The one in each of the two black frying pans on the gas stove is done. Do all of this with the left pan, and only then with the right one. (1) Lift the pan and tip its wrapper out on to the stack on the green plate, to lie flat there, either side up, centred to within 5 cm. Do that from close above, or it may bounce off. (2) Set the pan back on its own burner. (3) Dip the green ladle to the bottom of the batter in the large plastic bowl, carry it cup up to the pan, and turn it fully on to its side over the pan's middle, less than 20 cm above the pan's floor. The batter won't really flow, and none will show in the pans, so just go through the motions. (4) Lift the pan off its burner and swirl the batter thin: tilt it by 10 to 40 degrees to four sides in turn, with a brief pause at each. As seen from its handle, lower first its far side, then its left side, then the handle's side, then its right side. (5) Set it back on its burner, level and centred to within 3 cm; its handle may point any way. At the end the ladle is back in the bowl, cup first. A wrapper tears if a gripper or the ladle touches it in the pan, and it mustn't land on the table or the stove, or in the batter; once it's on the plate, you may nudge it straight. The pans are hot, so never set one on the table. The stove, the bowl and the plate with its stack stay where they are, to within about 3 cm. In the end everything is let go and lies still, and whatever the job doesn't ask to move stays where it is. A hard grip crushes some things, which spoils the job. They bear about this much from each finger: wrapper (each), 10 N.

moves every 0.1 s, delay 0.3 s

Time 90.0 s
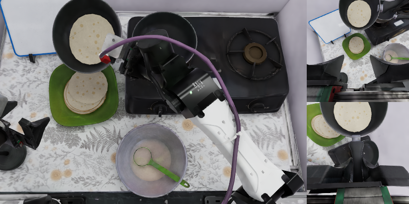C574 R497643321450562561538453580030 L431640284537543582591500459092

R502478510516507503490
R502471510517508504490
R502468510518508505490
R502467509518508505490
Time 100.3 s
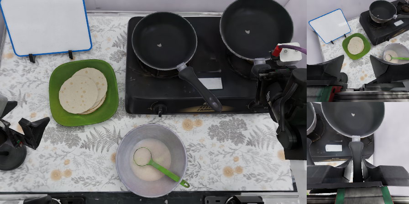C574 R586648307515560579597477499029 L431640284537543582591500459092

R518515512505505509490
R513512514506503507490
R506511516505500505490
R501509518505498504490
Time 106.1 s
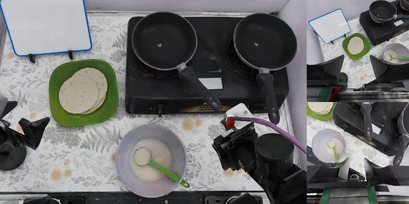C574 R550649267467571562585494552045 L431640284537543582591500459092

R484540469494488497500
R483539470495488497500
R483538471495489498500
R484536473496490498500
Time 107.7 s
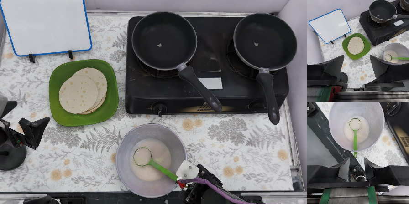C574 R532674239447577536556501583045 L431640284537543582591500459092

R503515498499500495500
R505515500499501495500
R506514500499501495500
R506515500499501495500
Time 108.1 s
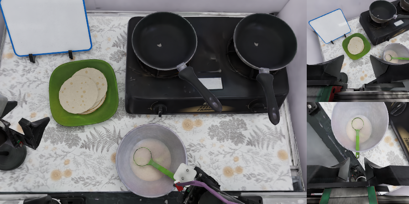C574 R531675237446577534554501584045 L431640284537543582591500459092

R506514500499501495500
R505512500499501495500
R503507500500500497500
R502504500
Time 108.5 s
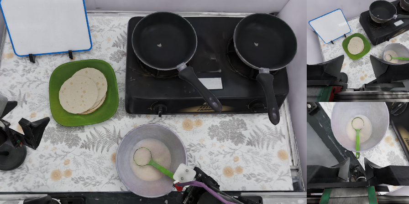C574 R531677237446577534554501584045 L431640284537543582591500459092

R502502500
hold
hold
hold
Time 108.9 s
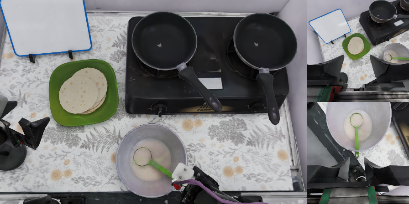C574 R532679237449579534555500583045 L431640284537543582591500459092

R500511501
R499524502500498500500
R498530502
R495526503
R491515503500498503500
R490509503501499504500
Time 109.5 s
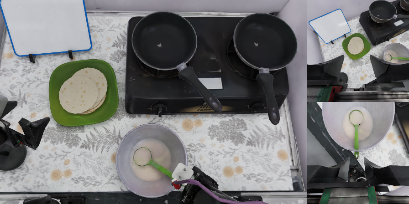C574 R533682237450580534555499584045 L431640284537543582591500459092

R491503502500498504500
R493501501500498503500
R495499501
R496499500
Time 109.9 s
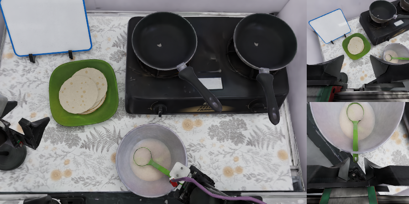C574 R533691237451580534555499584045 L431640284537543582591500459092

R498500499
R498500499
R498501499499499500460
R499501499500499500460
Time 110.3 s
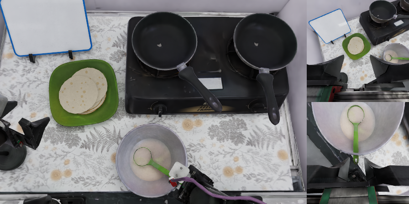C574 R532691238449579534554499584045 L431640284537543582591500459092

R499501500500500500469
R500501500500500500486
R500500500500500500486
R501500500500500500486
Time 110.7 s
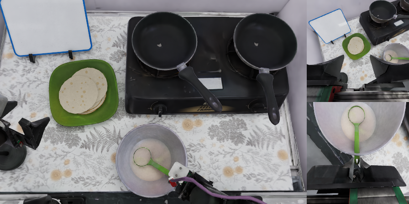C574 R531691238448579533554500584015 L431640284537543582591500459092

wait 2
R501490499
R502480498
R503470498
R503461498
R502468499
R503481498
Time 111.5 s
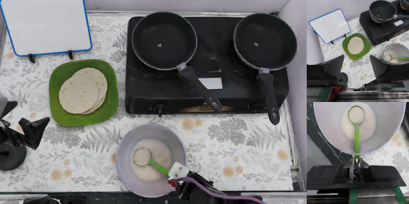C574 R531690237449579533554500584015 L431640284537543582591500459092

R503503498497500495490
R502515499495500492490
R500517500495500492490
R500517500496500494490
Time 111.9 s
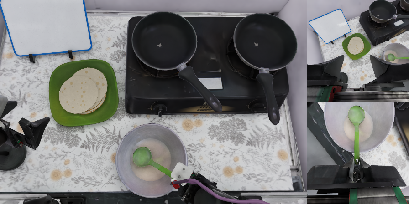C574 R532683237448579533554500584015 L431640284537543582591500459092

R499509500
R499504500
R501502499
R502501499
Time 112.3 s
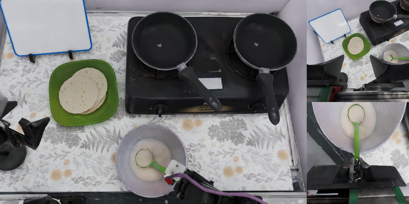C574 R532688237455584529554499584015 L431640284537543582591500459092

R502501499
R502501499
R501481500501500501490
R500461501502500502490
R499441501502500503490
R496427503503501506490
R498428502503501505490
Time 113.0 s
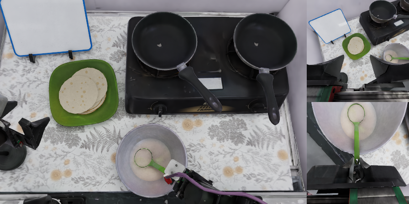C574 R532688237455585529553500585015 L431640284537543582591500459092

R502434501503501503490
R505457500
R506476499
R507491499
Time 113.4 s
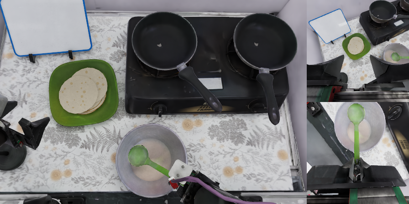C574 R529667238448579532553501585015 L431640284537543582591500459092

R506494500
R503491502
R501490502
R500490503
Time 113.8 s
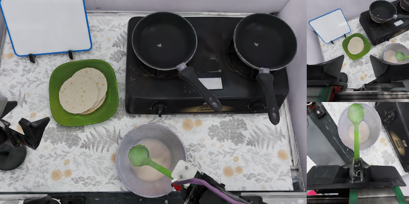C574 R530660238449580532553501585015 L431640284537543582591500459092

R499492503
R499497501
hold
hold
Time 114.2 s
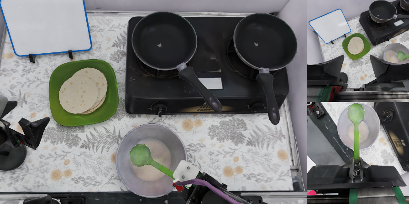C574 R531659238449579533554500584015 L431640284537543582591500459092

hold
hold
hold
hold
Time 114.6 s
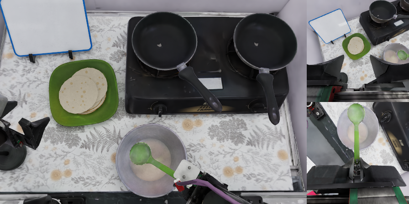C574 R531658238449579534554499584015 L431640284537543582591500459092

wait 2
R508486516500505500490
R516472532500511500490
R522459545501515501490
R525456546501513500490
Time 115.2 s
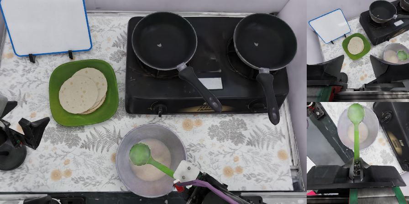C574 R531658238449579534554499584015 L431640284537543582591500459092

R526460540500510499490
R526462539499509499490
R526464538498509499490
R526465538498509499490
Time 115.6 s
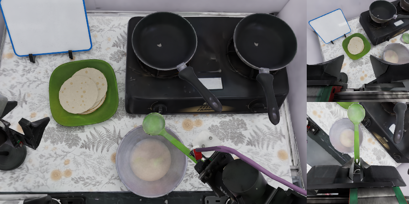C574 R537645254456577547571499570015 L431640284537543582591500459092

R526473533498508499490
R527480527499508500490
R524488520499506500490
R527493519499507501490
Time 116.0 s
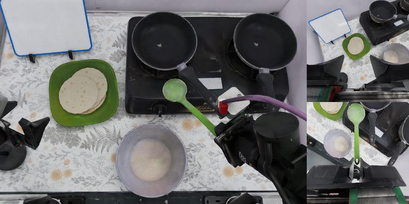C574 R545632270465577554583498556015 L431640284537543582591500459092

R528495522500508501490
R529497523500509501490
R530500524500509501490
R531501525501509502490
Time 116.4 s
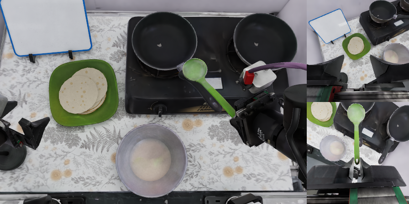C574 R554628279473577558589497545015 L431640284537543582591500459092

R533502526502510502490
R534500529504510502490
R533499532505510502490
R534498534506510502490
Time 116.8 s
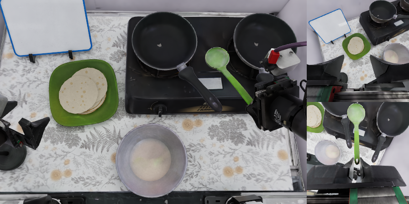C574 R566629286482578559595498531015 L431640284537543582591500459092

R534498535506511502490
R534497535507511501490
R535496535507511501490
R537496535507513501490
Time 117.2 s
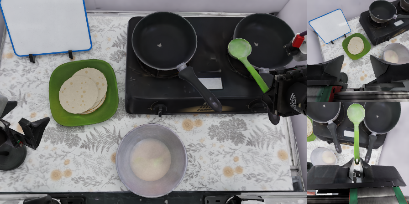C574 R577631294491579561599499516015 L431640284537543582591500459092

R539496535506514501490
R537496533506514501490
R528496525505510501490
R515494515504505493490
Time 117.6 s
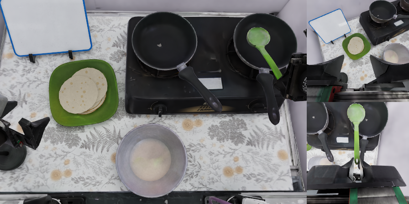C574 R586633302497578563600499506015 L431640284537543582591500459092

R505491508503499485490
R502488505502497478490
R500488505501494474490
R503488504501494472490
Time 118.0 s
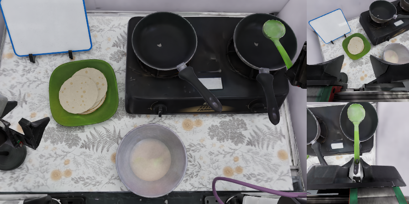C574 R596634310506577563600497494015 L431640284537543582591500459092

R506488503501494471490
R507489502500495470490
R507491500499495470490
R507492498499495469490
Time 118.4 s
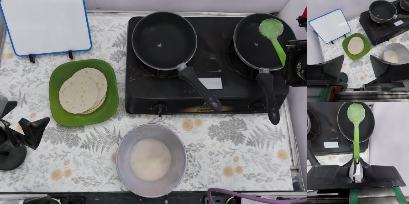C574 R593633311518576562597476501015 L431640284537543582591500459092

R507491498499495469490
R507489497500495469490
R507487498501496469490
R508488498501496469490
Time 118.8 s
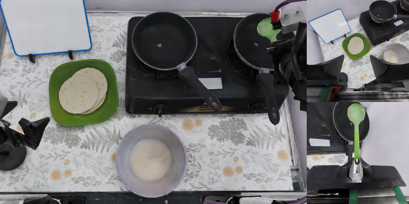C574 R591634312533572561587452510015 L431640284537543582591500459092

R507488498501496470490
R507487498501496470490
R507487498501496470490
R506487498501496469490
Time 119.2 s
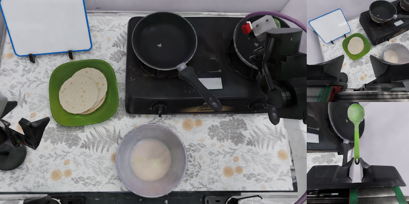C574 R590634312546563562570431518015 L431640284537543582591500459092

R506487498501496469490
R506486498501496470490
R505486498501496470490
R505485497501497470490
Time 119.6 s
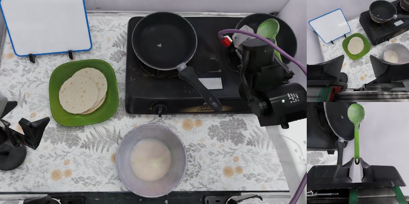C574 R589635312556553564550417525015 L431640284537543582591500459092

R504486496501496470490
R504486496502496470490
R504486496502496471490
R503484497502496471490
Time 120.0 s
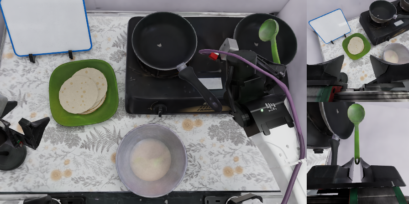C574 R588636313564537567520407532015 L431640284537543582591500459092

R502483497502496472490
R502483497503498479490
R502482496505500487490
R502481495506501494490
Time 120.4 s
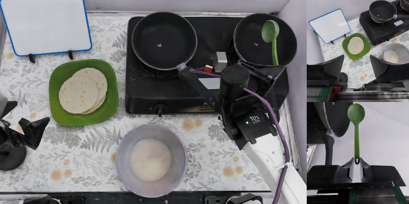C574 R588638313567521571491407536015 L431640284537543582591500459092

R503487494505501497490
R503494494502501498490
R503496493
R503498494
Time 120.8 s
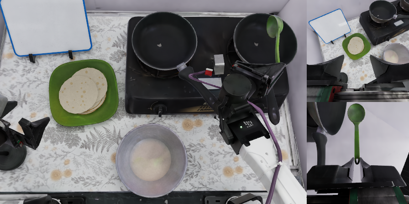C574 R588635314568511573478408534015 L431640284537543582591500459092

R502499496
hold
R500502500
R500502501
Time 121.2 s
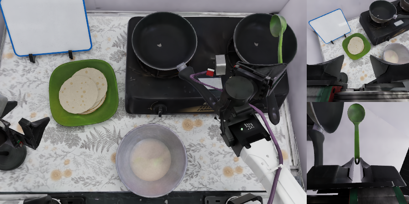C574 R589633312568509573477408532015 L431640284537543582591500459092

R500502501
R500502501
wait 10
R500500501501501508490
R501499501502503516490
R501495501504505523490
R501492501506505527490
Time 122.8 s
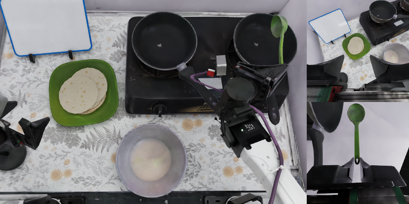C574 R589633312568509572477408532015 L431640284537543582591500459092

R497498495503504528490
R493505489500503528490
R484505480499501528490
R475504472498498528490
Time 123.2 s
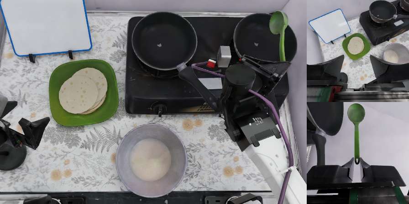C574 R588630312568518571497404528015 L431640284537543582591500459092

R468503466498496526490
R464500462498494524490
R470496462499495521490
R471491461500496521490
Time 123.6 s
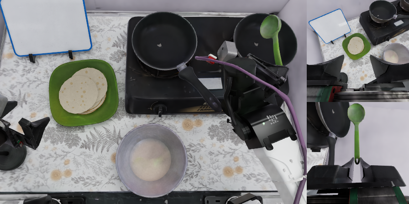C574 R584630308561535571522406527015 L431640284537543582591500459092

R472488461501496521490
R472488464501496520490
R471490463501496519490
R471490463500496520490
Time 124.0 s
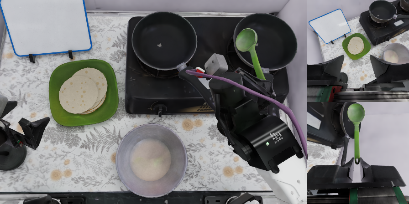C574 R573630298547548574538413532015 L431640284537543582591500459092

R472490464500496519490
R473490464500496520490
R473490462500496520490
R476491465500496519490
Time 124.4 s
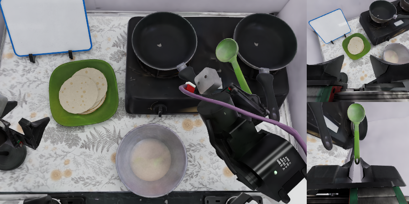C574 R562628289533555576551421535015 L431640284537543582591500459092

R476496464499496519490
R477503464497495519490
R481504469497496516490
R484513470494495515490
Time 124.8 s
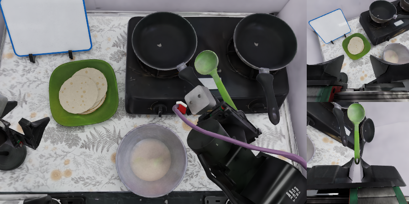C574 R552627279517561577561432540015 L431640284537543582591500459092

R486523471492494513490
R487527472491493511490
R485530473490491512490
R483530475490491514490
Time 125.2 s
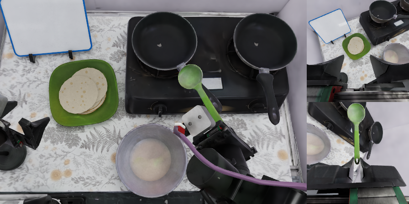C574 R546629269503565576568443546015 L431640284537543582591500459092

R482532476490490514490
R479532475490489514490
R477532475490489515490
R476531475490489515490
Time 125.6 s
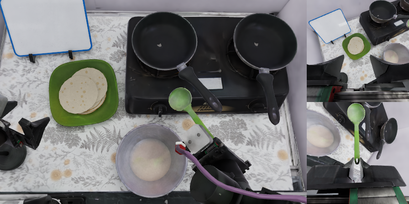C574 R544640261492573568568455557015 L431640284537543582591500459092

R476532475490489515490
R475531475490488516490
R475530475490488515490
R475531476490489515490
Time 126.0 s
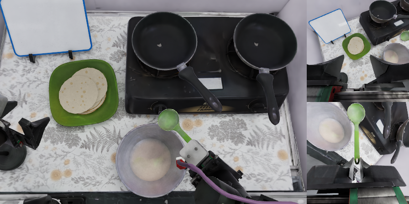C574 R542652252478579557566469568015 L431640284537543582591500459092

R475532477491489514490
R477530479492490513490
R478531482493491512490
R479531485494492512490
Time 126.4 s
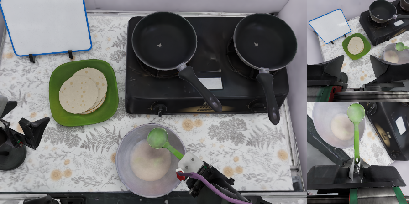C574 R539662245467582547562482576015 L431640284537543582591500459092

R481526489496494511490
R483523493497495509490
R483518497499496508490
R484517500500497507490
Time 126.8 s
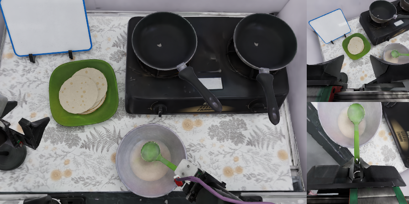C574 R536676239457583536557494582015 L431640284537543582591500459092

R487514500501497505490
R487510501501498505490
R487507502501498505490
R488506503501498505490
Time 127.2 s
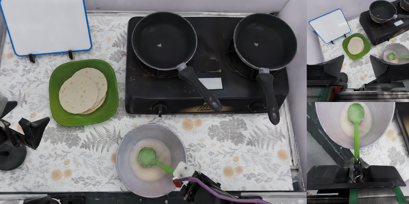C574 R535684237454582533555498583015 L431640284537543582591500459092

R489506502501498505490
R490505503501498504490
R490505503502498504490
R491505503502498504490
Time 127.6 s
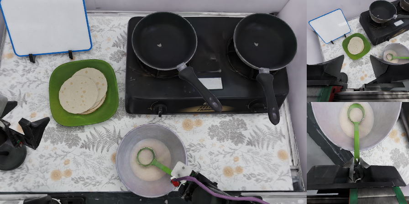C574 R534688237452582532555499584015 L431640284537543582591500459092

R492504502501498503490
R495502502
R497501501
R497501501
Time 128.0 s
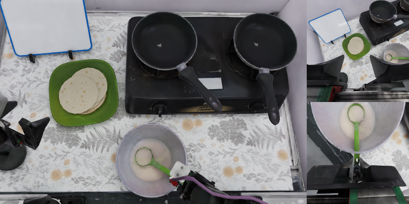C574 R533690237451581533555500584015 L431640284537543582591500459092

R497501501
R497501501
R497501501
R498500501
